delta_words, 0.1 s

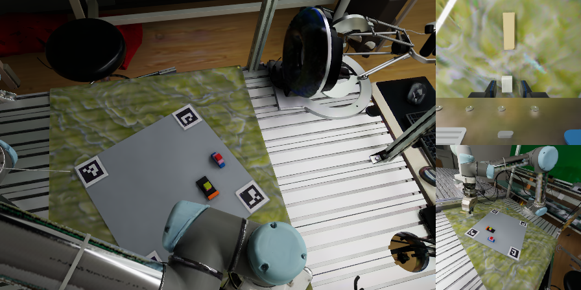R 111 778 70, 0 100 0, -61 0 -79, 33. Camera 812, 6 88 46, 100 -7 0

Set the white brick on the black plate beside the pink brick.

R down 18 away 3 cw 1 open 1
